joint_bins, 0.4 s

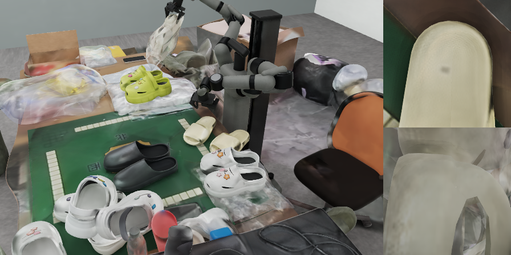R joints -72 131 -29 -101 26 13 -99, 188 -533 367, 31 -11 -95, 73 -61 31, 68. L joints -105 85 -87 -132 28 -9 -84, 222 119 108, -25 -27 -93, -72 69 0, 89. Camera 798 1497 1013, -28 -78 -56, -94 34 0

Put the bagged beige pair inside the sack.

160 165 124 143 158 111 128 77 128 128 128 128 128 128 128 253
